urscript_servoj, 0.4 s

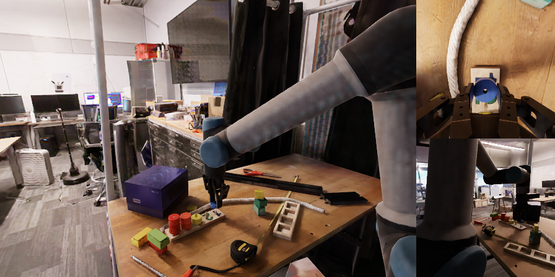R joints -346 -103 -111 -57 90 114, 535 -3 66, 0 -1 -100, -99 16 0, 33. Camera 48 473 471, 71 -66 -24, -68 -73 -3
servoj([-6.0346, -1.7890, -1.9370, -0.9892, 1.5690, 1.9814])
rq_move(157)

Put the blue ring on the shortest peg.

servoj([-6.0343, -1.7968, -1.9441, -0.9751, 1.5688, 1.9813])
rq_move(254)
